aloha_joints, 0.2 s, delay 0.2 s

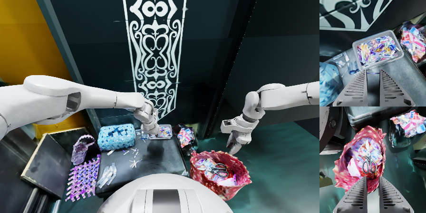R joints 56 -61 -140 -99 31 -32 45, 456 -371 341, 0 0 -100, 99 -13 0, 34. L joints -29 25 113 -75 -125 31 36, 597 61 293, 34 -9 -94, -31 -95 -2, 35. Base. Camera 44 24 972, 78 0 -62, 0 -100 0
[-0.514, 0.431, 1.973, -1.304, -2.175, 0.533, 0.629, 0.29, 0.980, -1.063, -2.452, -1.734, 0.536, -0.562, 0.779, 0.28, 0.000, 0.000, 0.000]

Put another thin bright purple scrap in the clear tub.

[-0.495, 0.343, 1.988, -1.197, -2.076, 0.508, 0.538, 0.28, 0.980, -1.063, -2.452, -1.734, 0.536, -0.562, 0.779, 0.30, 0.000, 0.000, 0.000]
